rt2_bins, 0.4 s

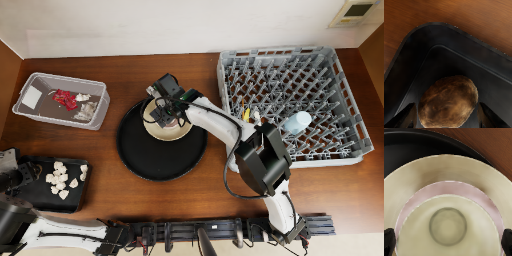R 424 114 95, 37 36 -86, 70 -72 0, 91. L 218 618 33, 37 15 -92, 37 -93 0, 52. Camera 69 27 794, 37 -1 -93, -4 -100 0

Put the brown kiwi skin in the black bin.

0 125 126 145 129 127 128 1 128 129 145 129 128 129 111
